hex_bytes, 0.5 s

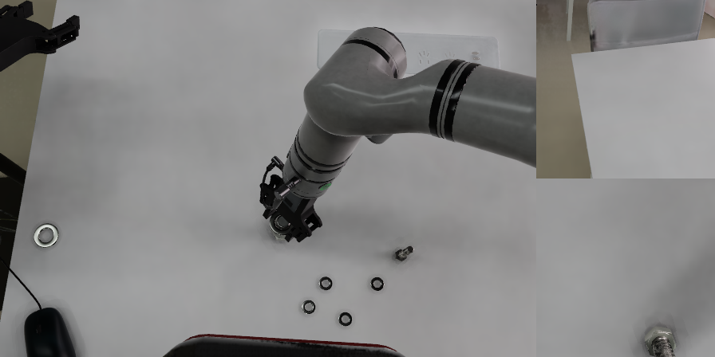R 19 722 152, -17 97 -16, 68 0 -73, 36. L -293 638 411, 26 58 77, 95 0 -32, 62. Camera 801, 0 96 28, 100 0 0

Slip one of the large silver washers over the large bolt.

8248008AE8008008007E9800800800800800800000
